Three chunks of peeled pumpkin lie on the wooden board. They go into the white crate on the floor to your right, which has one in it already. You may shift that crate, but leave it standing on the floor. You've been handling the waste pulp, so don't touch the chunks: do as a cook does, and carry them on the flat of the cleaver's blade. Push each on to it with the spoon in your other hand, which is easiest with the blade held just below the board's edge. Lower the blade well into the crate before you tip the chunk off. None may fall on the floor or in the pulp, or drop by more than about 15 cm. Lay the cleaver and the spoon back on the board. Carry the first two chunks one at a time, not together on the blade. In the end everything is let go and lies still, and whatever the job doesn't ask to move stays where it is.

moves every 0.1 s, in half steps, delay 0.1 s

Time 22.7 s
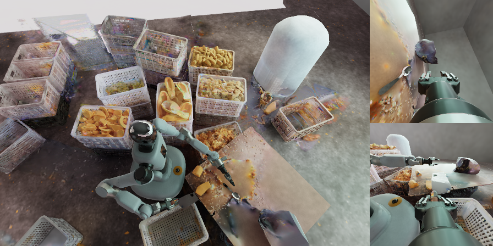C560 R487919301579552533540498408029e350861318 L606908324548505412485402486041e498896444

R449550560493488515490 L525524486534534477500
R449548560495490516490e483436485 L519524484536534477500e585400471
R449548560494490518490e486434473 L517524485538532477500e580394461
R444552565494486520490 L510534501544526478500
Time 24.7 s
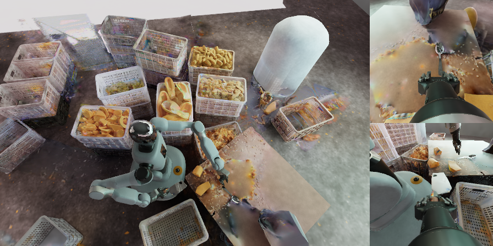C560 R465942325556573538556500417029e345841311 L597945336533587463427499432041e527849437

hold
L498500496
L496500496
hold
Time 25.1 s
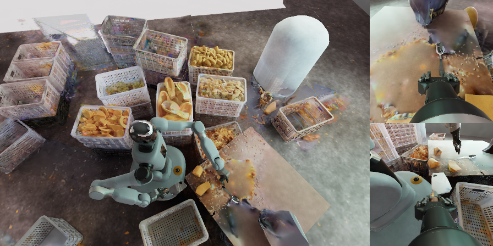C560 R465942325556573538556500417029e346841311 L597945336534587463426500432041e528848436

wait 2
L496504482
L491508465500502500500
L487512459500504500500
L491512463e502486458
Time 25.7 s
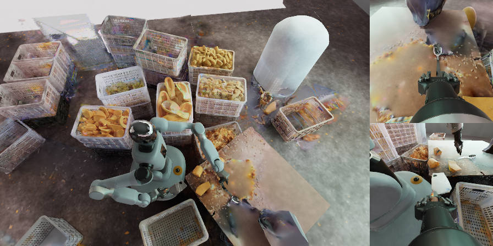C560 R465942325556573538556500417029e346841311 L596945331533587463425500433041e528848433

L498520478e503484464
L506524495
L512526505
L508526501
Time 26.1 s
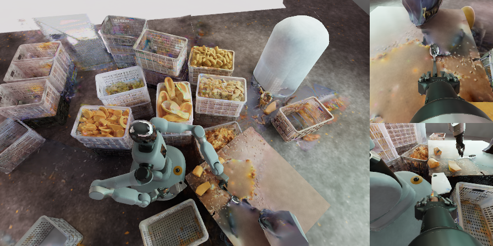C560 R465942325556573538556500417029e346841311 L595949327533587462425500434041e528848427

L504524498
L504522502
L502514502e501496490
L502506502e501492494
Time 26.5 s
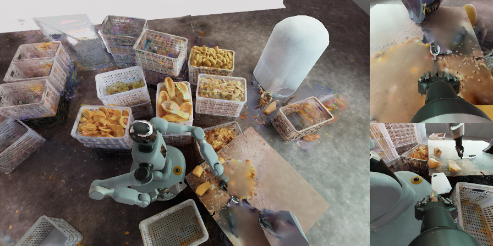C560 R465942325556573538556500417029e346841311 L596953326533587462425500434041e527849425

L504500502
L504500502
hold
hold
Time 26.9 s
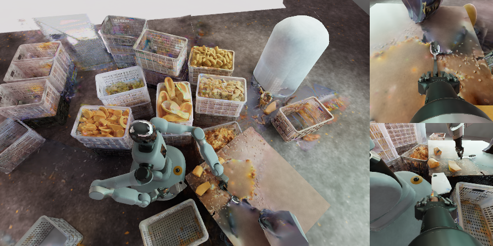C560 R465942325556573538556500417029e346841311 L596953326533587463425500434041e527849424

L502502500500502500460
L500504500500502500460
L502502502500500500470
L500502500500500500481
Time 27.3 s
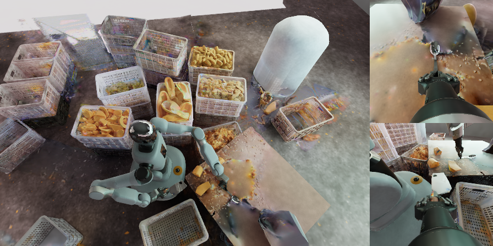C560 R465942325556573538556500417029e346841311 L596954326533587462425500434019e527848424

L498502500500500500481
L498502500500500500481
L498470500
L498440500
L504406496
L502394496
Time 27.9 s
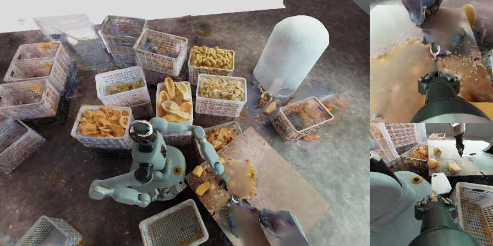C560 R465942325556573538556500417029e346841311 L596947327532587463425500434019e528844426

L482404519500500500490
L463418539502498502490e505428561
R505512492498498502490 L438456563504498504490e500436574
R511524485496494506490 L427484576506500503490
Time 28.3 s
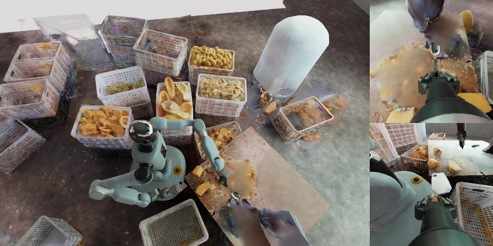C560 R465942325556574538556500417029e346842310 L591930333532588464426499432019e529834436

R516532479495492508490e520536450 L418506589506498504490
R518532479494492505490 L415504583505498506490
R511520487496496504490 L415500581505498506490e482450567
R504508496 L419498581506498504490e479444560
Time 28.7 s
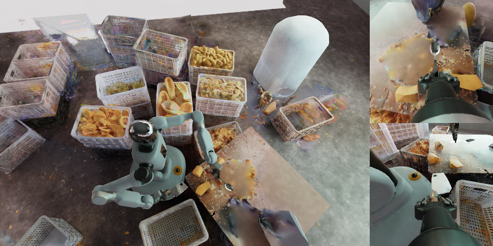C560 R468948322551577538559500420029e349847302 L576930350530590469429499430019e527827453

L422500590508498505490
L420502587505498506490
L419502583505498506490
L419502583506496504490e467464561
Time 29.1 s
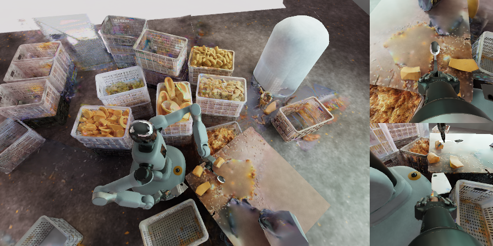C560 R468948322551577538560500420029e349848302 L561931368527593474430500428019e522820466

L419502583504496504490e463462559
L418502587505498506490
L420502589505498506490
L420500585506498504490
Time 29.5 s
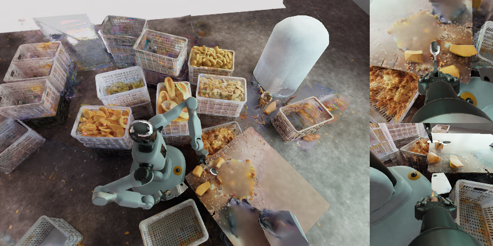C560 R468948321551578538560500420029e350848302 L546932386524594478433500426019e514815479

L419502583505496506490
L417502583505496506490
L429500574506496504490e445484554
L439500561504498504490e450480542
